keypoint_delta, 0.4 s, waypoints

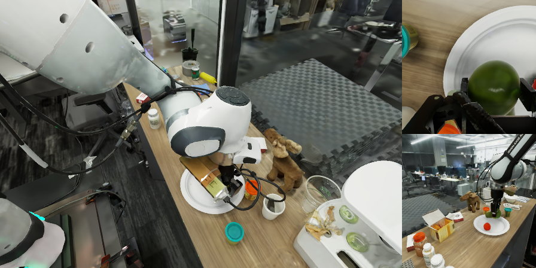R 55 576 327, -2 100 -2, -63 0 78, 57. Camera 644, 0 72 69, 100 0 0

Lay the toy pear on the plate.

R502521501479501535531501474
